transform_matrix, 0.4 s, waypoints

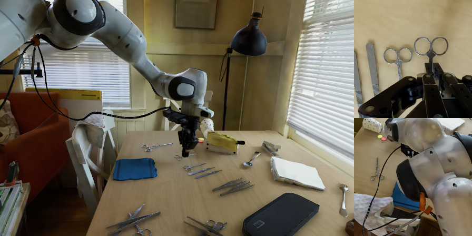R 667 158 42, -12 -2 -99, -2 100 -2, 5. Camera 252 -579 432, 43 86 -27, 90 -44 3
matrix: -0.992 -0.021 -0.122 0.667 -0.019 1.000 -0.024 0.158 0.123 -0.021 -0.992 0.042; gripper: 0.005

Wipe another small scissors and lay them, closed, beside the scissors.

matrix: -0.992 -0.076 -0.097 0.675 -0.076 0.997 -0.010 0.168 0.098 -0.003 -0.995 0.025; gripper: 0.000
